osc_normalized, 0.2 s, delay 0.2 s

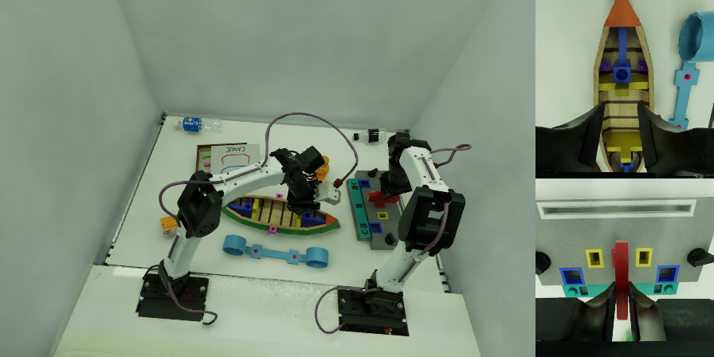R 336 -371 118, 1 -35 -94, -100 -7 1, 14. L 261 -75 126, -3 -44 -90, -99 11 -2, 43. Camera -195 21 944, 56 2 -83, 7 -100 2

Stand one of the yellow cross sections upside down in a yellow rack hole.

[0.001, -0.002, 0.002, -0.002, -0.003, -0.006, 1.00, -0.004, -0.002, 0.004, 0.003, 0.001, 0.001, 0.01]
